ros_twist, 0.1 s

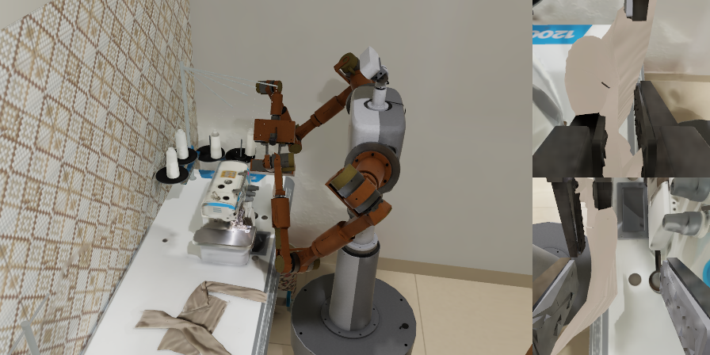R 315 -113 267, 0 57 -82, 100 -1 -1, 35. L 297 -77 237, -1 -77 -64, -100 1 1, 8. Camera 111 1553 1330, 11 -82 -56, -99 -14 0

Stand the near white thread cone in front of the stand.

right_twist: {linear: {x: 0.075, y: -0.172, z: 0.064}, angular: {x: -0.48, y: -0.01, z: -0.36}}
right_gripper: {position: 0.045}
left_twist: {linear: {x: -0.024, y: 0.178, z: 0.080}, angular: {x: 0.00, y: 0.10, z: -0.23}}
left_gripper: {position: 0.000}
